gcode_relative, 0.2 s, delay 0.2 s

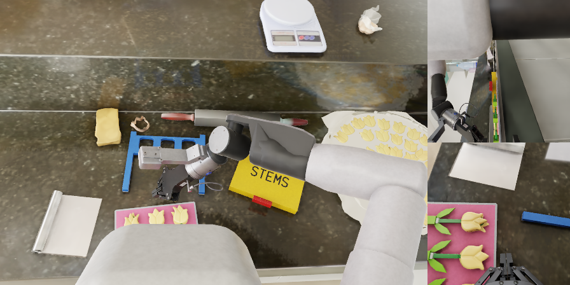R 387 58 43, -6 62 -79, 99 11 0, 0. L 162 162 3, 43 -90 0, 0 0 -100, 39. Camera -7 11 846, 56 -11 -82, -6 -99 9

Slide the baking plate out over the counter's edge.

T1 G91 G1 X-0.1 Y3.4 Z-0.8
T2 G91 G1 X0.0 Y0.0 Z0.0 A0.0 B0.0 C0.0 S39.5
